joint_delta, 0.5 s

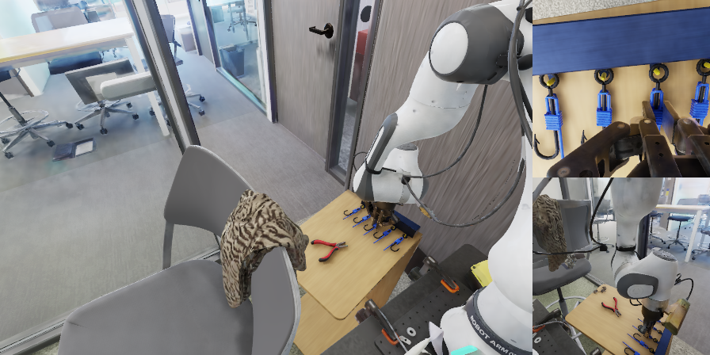R joints -23 37 1 -143 22 178 -133, 381 -167 40, 0 5 -100, -100 3 0, 14. Camera 70 435 840, 65 -35 -67, -54 -83 -9

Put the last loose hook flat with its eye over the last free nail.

R499507503503502511497486
